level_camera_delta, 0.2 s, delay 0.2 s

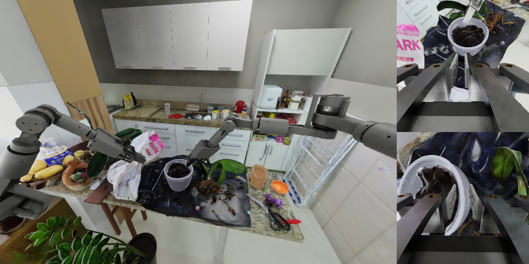R -36 487 554, -47 83 29, 85 34 41, 21. L -245 380 463, 57 76 31, 47 0 -88, 10. Base. Camera 594, 0 47 88, 100 -1 0

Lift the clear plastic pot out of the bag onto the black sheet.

R501496498500499500479 L500500500500500500502 B500500500
